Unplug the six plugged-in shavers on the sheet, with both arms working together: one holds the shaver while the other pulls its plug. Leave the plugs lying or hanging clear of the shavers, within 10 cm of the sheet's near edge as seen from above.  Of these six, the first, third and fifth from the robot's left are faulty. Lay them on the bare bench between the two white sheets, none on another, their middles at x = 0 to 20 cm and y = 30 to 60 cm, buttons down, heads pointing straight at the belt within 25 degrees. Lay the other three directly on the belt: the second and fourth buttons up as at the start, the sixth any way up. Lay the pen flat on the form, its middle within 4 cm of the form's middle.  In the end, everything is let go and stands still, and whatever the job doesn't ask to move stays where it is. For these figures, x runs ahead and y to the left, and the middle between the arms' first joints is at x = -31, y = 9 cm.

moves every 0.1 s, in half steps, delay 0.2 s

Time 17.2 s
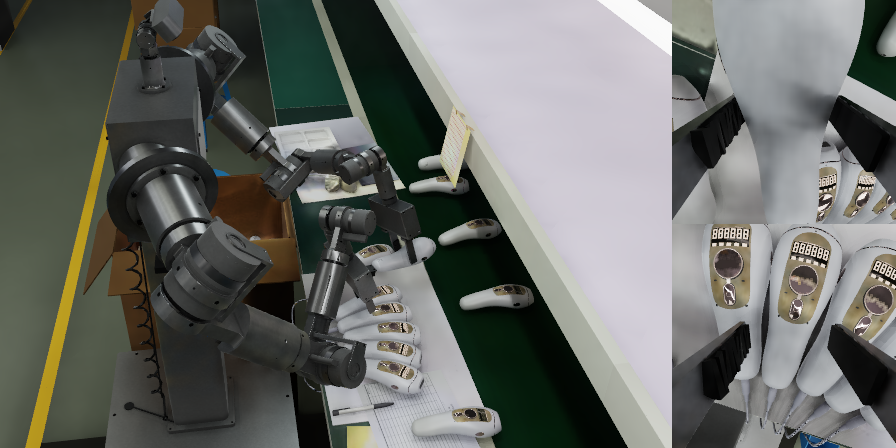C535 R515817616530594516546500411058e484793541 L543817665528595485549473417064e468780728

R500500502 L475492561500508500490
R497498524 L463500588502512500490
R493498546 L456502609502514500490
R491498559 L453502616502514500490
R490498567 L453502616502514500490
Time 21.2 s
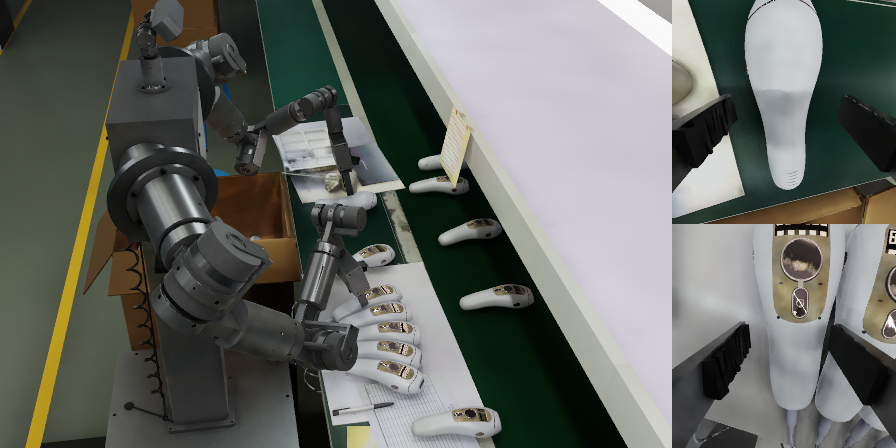C535 R510827631531594516546500411058e478792549 L505818757521596480511477403077e430795792

R500524500 L511488479498500498478
R500522500 L519496464498498500488
R500514498 L526500435
R498508498 L533500412
R500504500500500500460 L521498398
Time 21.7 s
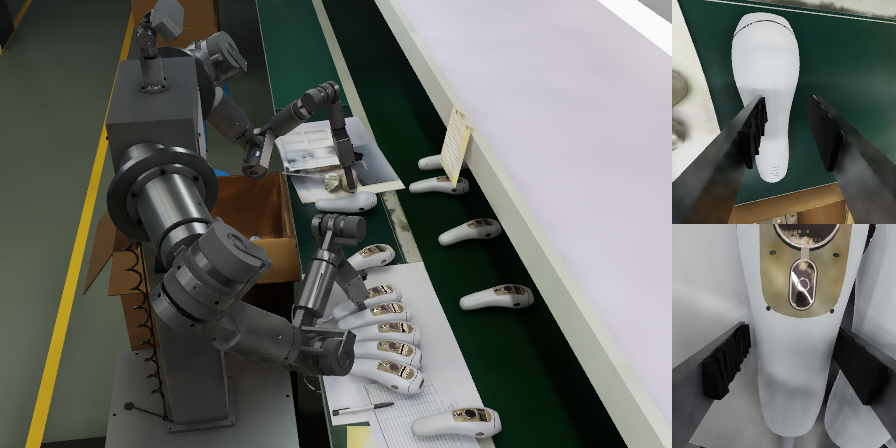C535 R510833631531594516546500411058e477794547 L509815749521596479512476404030e436796785

R500500498500500500460 L508498392e530514409
R500500498500500500460 L496500390e518516404
R500500500500500500460 L485500385
R500494500500502500460 L470500386
R500488500 L460500385
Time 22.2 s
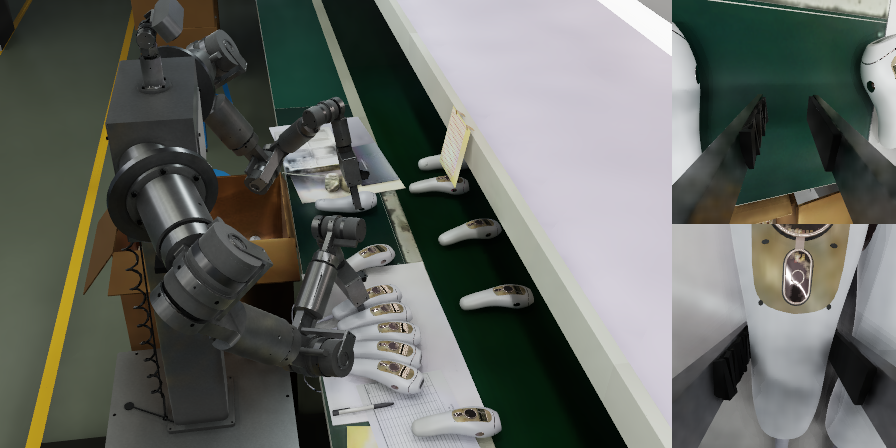C535 R510833631531594516546500411050e477794548 L510815720521596479512477404030e443799763

R497472508497506510490 L451500382
R494462511493512517490 L443498382e468512398
R493472517493516519490 L441498382496496497500e451514396
R491486519491518523490 L437500380493490495500
R494492513494512515490 L437500381493486493500
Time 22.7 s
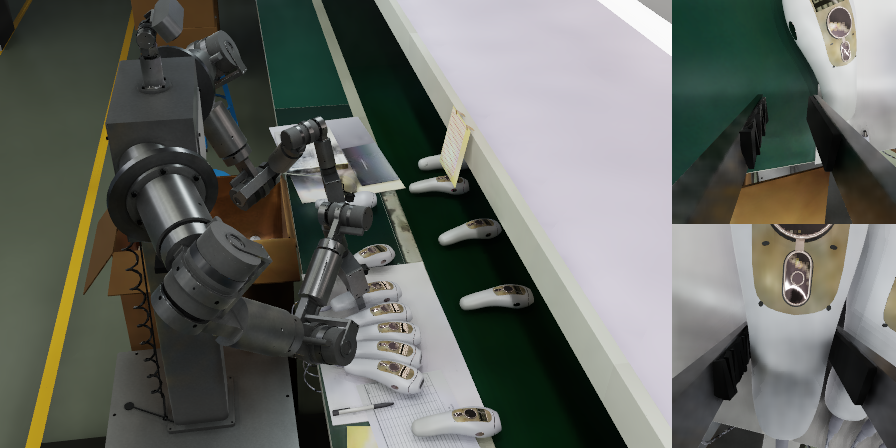C535 R509827633521597509537500407051e478789554 L497815688523595479514475404030e438801740

R497496508499506508490 L437500381491484493500
L439500382489484492500
L441500382489482492500e431496435
L468500388491482493500
L496500392491482493500
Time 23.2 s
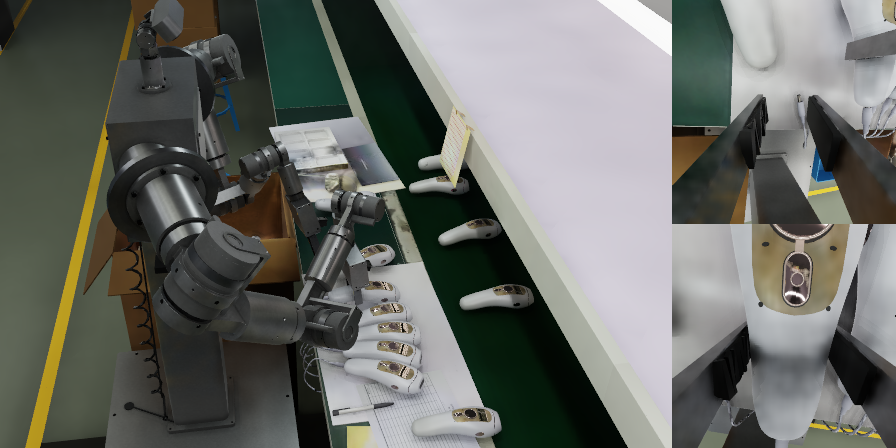C535 R508827634513599505531500405051e479785560 L481815655534591475527465410030e423802720

L506498404491484493500
L509500412491486493500e519482468
L506500442495490495500e532488487
L504498474
L502498488
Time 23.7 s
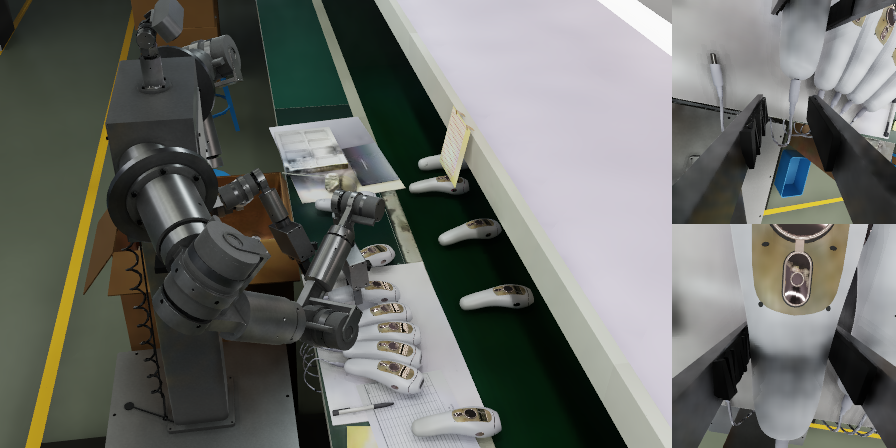C535 R508827634513599505531500405051e479784560 L482815631544586474537456418030e420798709

Re510496498
Re510496498
hold
hold
hold
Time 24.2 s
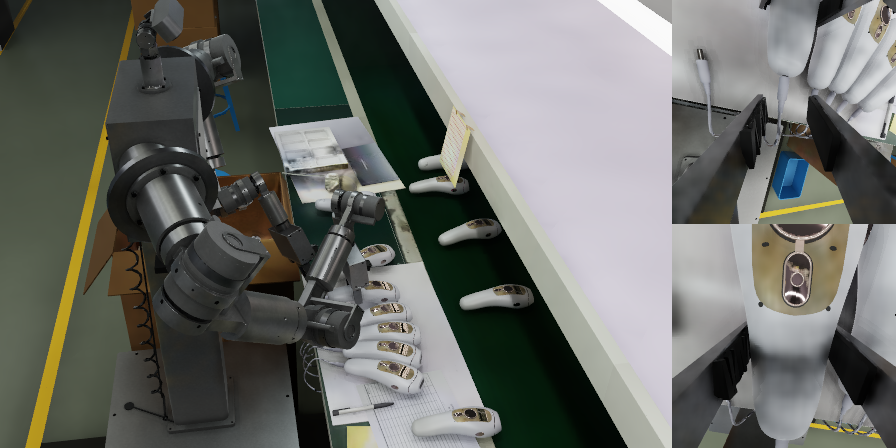C535 R508826634513599505531500405051e480784560 L482815630544586474537456418030e421797708

hold
hold
hold
hold
L504510499
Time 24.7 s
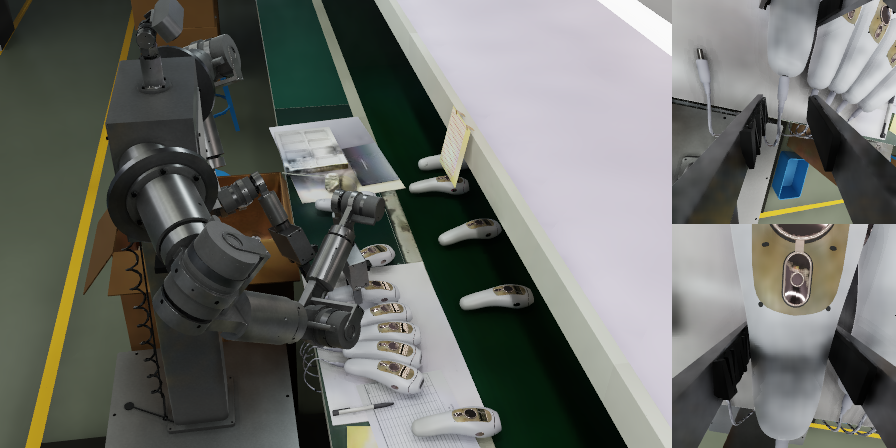C535 R508827634513599505531500405051e480784560 L482815630544586474537456418030e422797709

L510518498
L519536493498502498500e530506529
L526554488498504498500e539506536
L523540497
L512522498
L507512497
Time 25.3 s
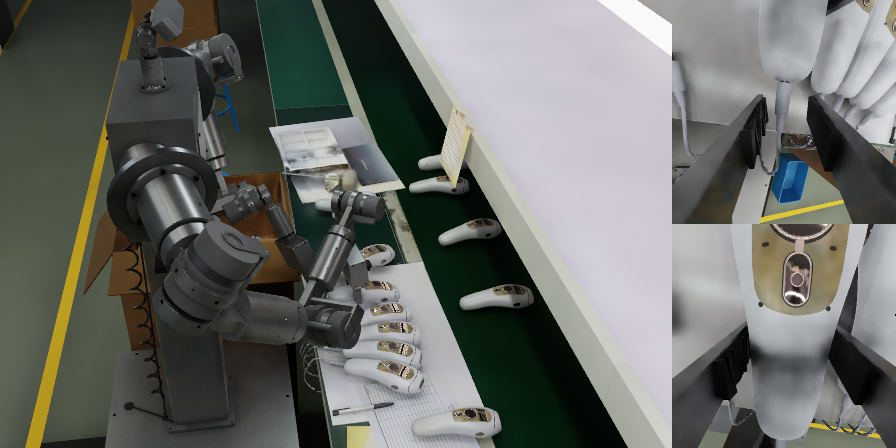C535 R508827634513599505531500405051e480784560 L487824627544585472535455418030e427798713

L502504500e525496510
L500500500500500500471e523496509
Re510496499 L504500503502500500471
Re510496499 L502500500500500500491
L502498500500500500491
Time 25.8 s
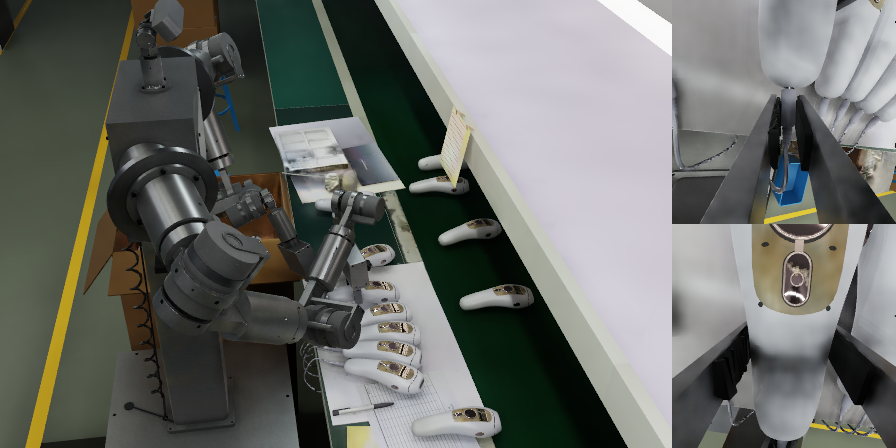C535 R508827634513599505531500405051e480784560 L487826627544586473535456417010e430798715

L500500502500500500491
hold
hold
L498500500
L494500499
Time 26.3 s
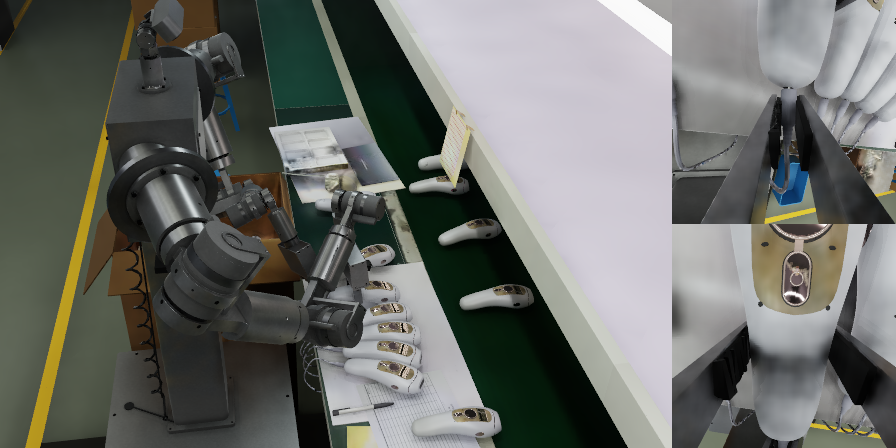C535 R508827634513599505531501405051e481784560 L487825627544585472535455418010e430798715

L482496495
L471494490e504498499
L475496490e512496502
L488496496500500500494
L492498499500500500492
L496500499500502500492
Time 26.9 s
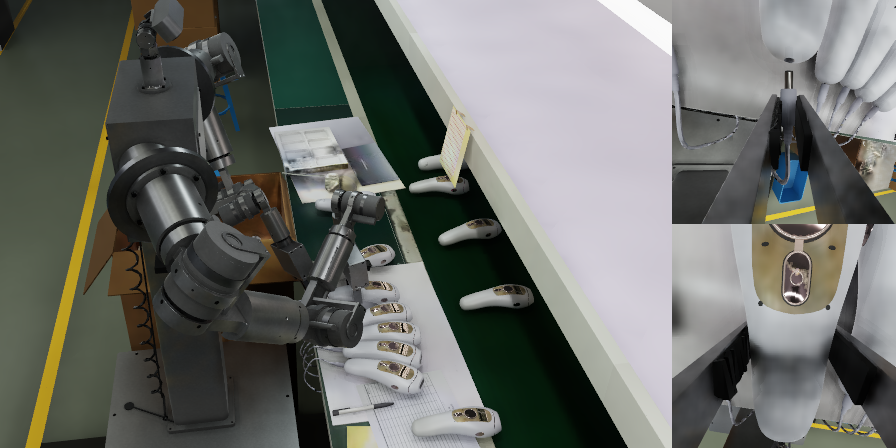C535 R508827634513599505531501405051e481784560 L483824626544586473536456418009e430798715

L500500500500500500492
hold
hold
hold
R508494501
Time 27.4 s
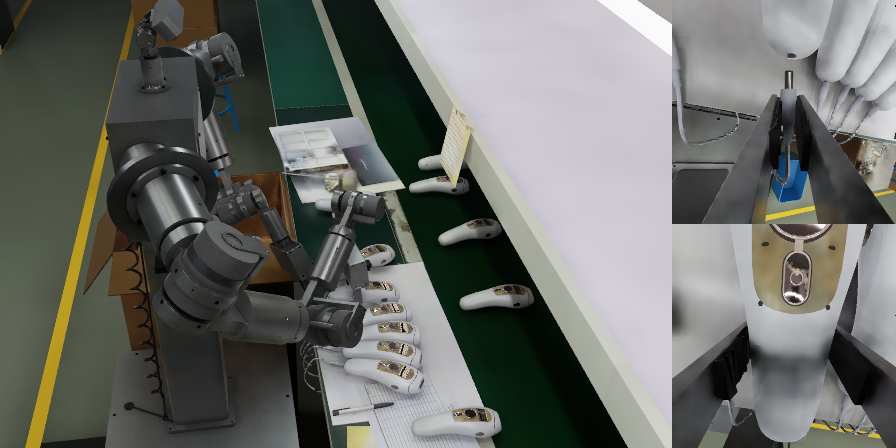C535 R508827634513599505531501405051e482783560 L482824626544586473536455418009e430798715

R514490502 L500500498
R540474506500500498490 L504512503
R563460509501502496490 L507524507e517502521
R583458496501504494490 L514532512e522504528
R598462482501506492490 L524536518
R605478459503508490490 L514526514
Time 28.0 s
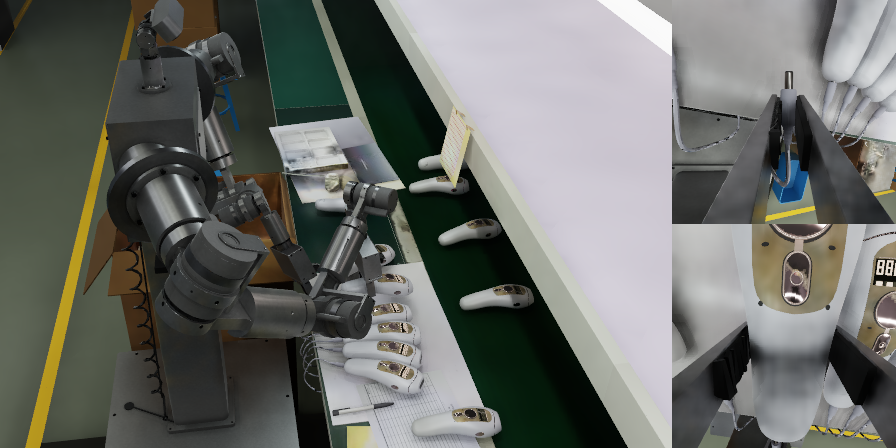C535 R522819635516599505530500405051e489779560 L484829627544585472535455418009e432798717

R608490441504508488490 L505514507
R609496433502510488490e529508454 L502506502500500500520
R609500429502510488490e525508455 L500502500500500500520
R606502429503508490490 L500500500500500500505e516496504
R608500429501508490490 L500498500e518496505
